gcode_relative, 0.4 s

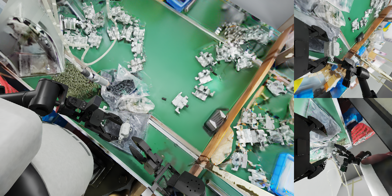R 167 -141 153, 9 98 -20, 48 13 87, 88. L 170 -83 128, 14 -85 -51, -76 -42 49, 66. Camera 245 -175 915, 16 12 -98, 61 -80 0

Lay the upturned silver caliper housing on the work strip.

T1 G91 G1 X0.7 Y7.2 Z-2.0 A0.0 B0.0 C0.0 S88.0
T2 G91 G1 X0.4 Y0.0 Z0.1 A0.0 B0.0 C0.0 S25.7
